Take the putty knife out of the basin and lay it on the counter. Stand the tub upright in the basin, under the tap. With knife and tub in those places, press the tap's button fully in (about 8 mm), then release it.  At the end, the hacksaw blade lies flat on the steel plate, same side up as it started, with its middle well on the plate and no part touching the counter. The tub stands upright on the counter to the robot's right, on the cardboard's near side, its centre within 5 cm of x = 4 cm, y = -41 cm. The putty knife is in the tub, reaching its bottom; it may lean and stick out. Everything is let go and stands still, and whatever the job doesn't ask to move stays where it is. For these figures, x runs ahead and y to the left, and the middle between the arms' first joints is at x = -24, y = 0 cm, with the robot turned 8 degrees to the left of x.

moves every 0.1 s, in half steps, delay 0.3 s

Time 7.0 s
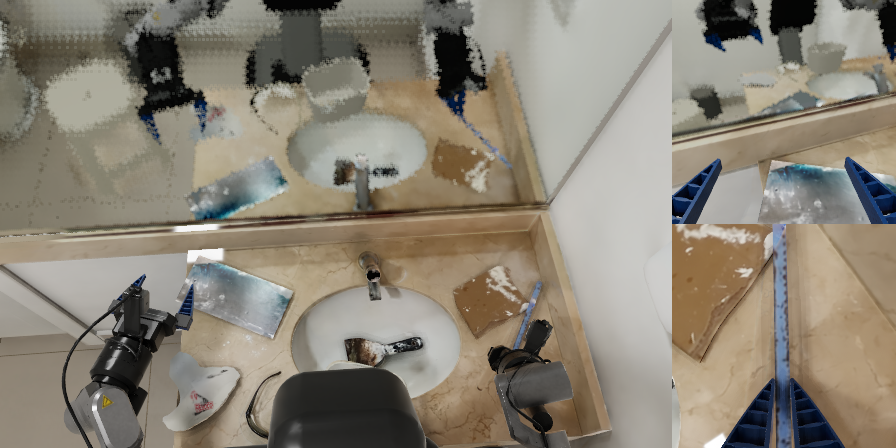C562 R599809328518590540590501457013e594743237 L412763357519526595598501480101e427759234

R486490509500442496490
R486488511502440494490
R488488511502440494490
R486490511500440496490
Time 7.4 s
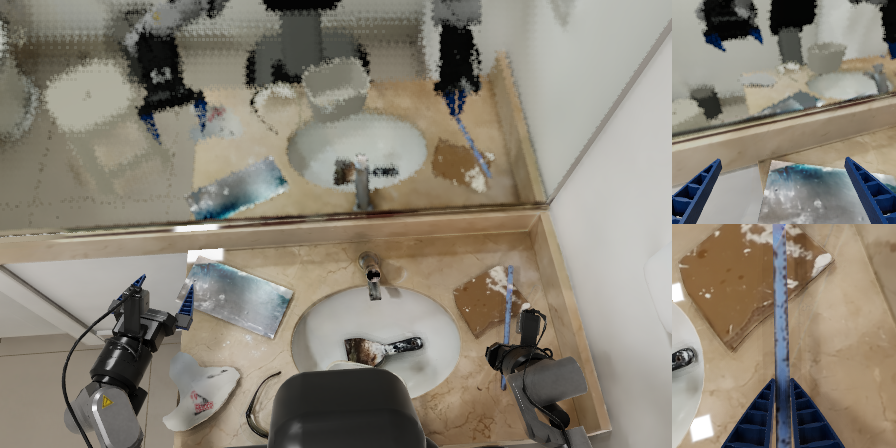C562 R595806332504589545599502487013e602735238 L412763357519526595598501480101e427759234

R489488513500440496490
R487488515502440496490
R485486517504440496490
R485486517502440498490
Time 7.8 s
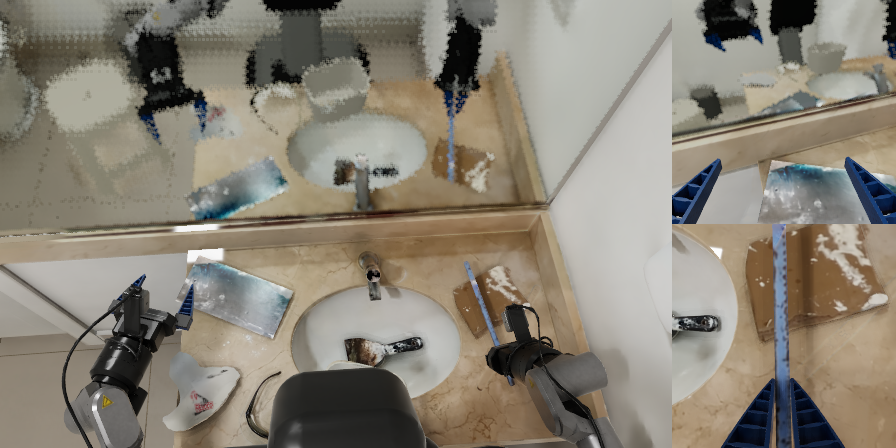C562 R591804334486589543595500530013e611724242 L412763357519526595598501480101e427759234

R485486519502440498490
R485484521502440498490
R481484519504440498490
R481484523504440498490
